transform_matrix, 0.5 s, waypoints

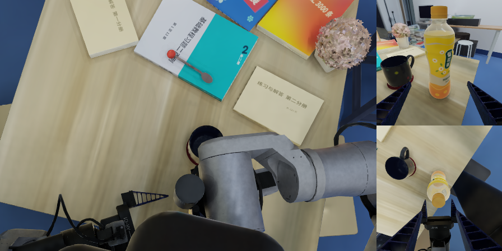R 190 -22 257, 0 0 -100, -86 -50 0, 61. L 155 42 104, 50 -86 -11, -87 -50 0, 103. Camera 134 -1 1124, 22 5 -97, 23 -97 0
right matrix: 0.505 -0.863 -0.002 0.190 -0.863 -0.505 0.000 -0.022 -0.001 0.001 -1.000 0.257; gripper: 0.061
left matrix: 0.056 -0.865 0.498 0.155 -0.092 -0.502 -0.860 0.042 0.994 0.003 -0.108 0.104; gripper: 0.103

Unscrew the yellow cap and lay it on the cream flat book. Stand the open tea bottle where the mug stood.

right matrix: 0.505 -0.863 0.007 0.191 -0.863 -0.505 0.000 -0.022 0.004 -0.006 -1.000 0.235; gripper: 0.048
left matrix: 0.052 -0.863 0.502 0.176 -0.087 -0.505 -0.859 0.002 0.995 0.001 -0.101 0.099; gripper: 0.088
